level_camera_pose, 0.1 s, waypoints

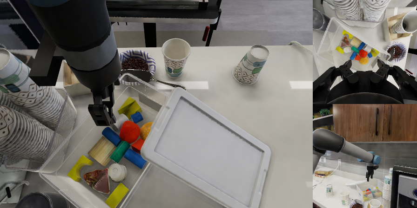R -97 377 200, 0 100 0, 0 0 100, 85. Camera 579, -1 89 45, 100 1 0
R476594300500600500500500600085

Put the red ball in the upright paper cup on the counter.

R480595297501600500504500600085
